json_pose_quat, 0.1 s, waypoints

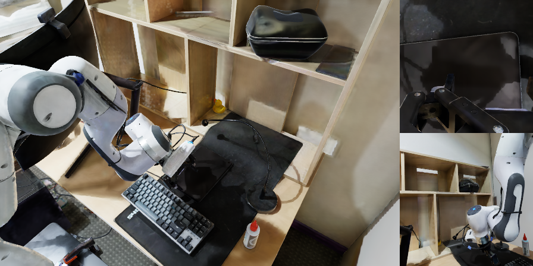R 568 -43 57, 25 -45 -86, -94 11 -33, 88. Camera 66 -426 886, 61 41 -68, 55 -83 0
{"arm": {"position": [0.568, -0.043, 0.057], "rotation": [0.050, 0.611, -0.745, 0.265], "gripper": 0.088}}

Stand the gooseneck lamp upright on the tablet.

{"arm": {"position": [0.572, -0.043, 0.057], "rotation": [0.042, 0.610, -0.743, 0.271]}}
